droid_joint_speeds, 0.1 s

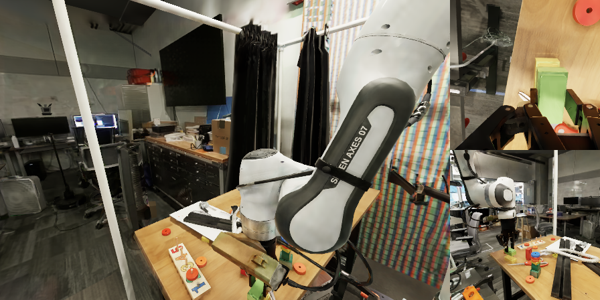R joints 8 -2 21 -159 -1 156 111, 337 187 72, 0 0 -100, 99 16 0, 31. Camera 114 478 511, 73 -64 -24, -66 -75 -3

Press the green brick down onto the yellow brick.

[0.00, 0.00, 0.00, 0.00, 0.00, 0.00, 0.00, 1.00]
